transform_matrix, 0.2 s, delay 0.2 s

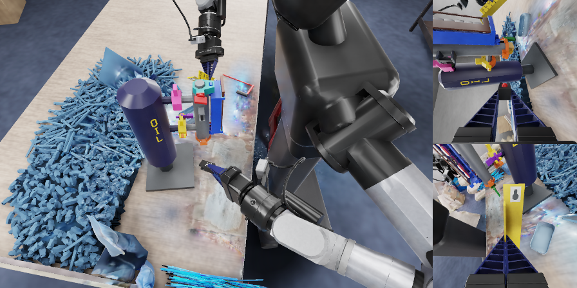R 273 -252 223, 9 85 -52, 84 -34 -43, 3. L 275 153 250, 58 -75 -30, -22 21 -95, 24. Camera 278 469 887, -3 -53 -85, -100 5 0
right matrix: 0.540 0.837 0.085 0.273 0.397 -0.343 0.851 -0.252 0.742 -0.426 -0.518 0.223; gripper: 0.003
left matrix: -0.782 -0.222 0.583 0.275 -0.622 0.208 -0.755 0.153 0.046 -0.953 -0.301 0.250; gripper: 0.024

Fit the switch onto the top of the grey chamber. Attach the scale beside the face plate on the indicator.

right matrix: 0.455 0.888 0.068 0.267 0.356 -0.251 0.900 -0.211 0.816 -0.385 -0.430 0.251; gripper: 0.000
left matrix: -0.802 -0.107 0.588 0.270 -0.597 0.110 -0.794 0.124 0.020 -0.988 -0.152 0.261; gripper: 0.000
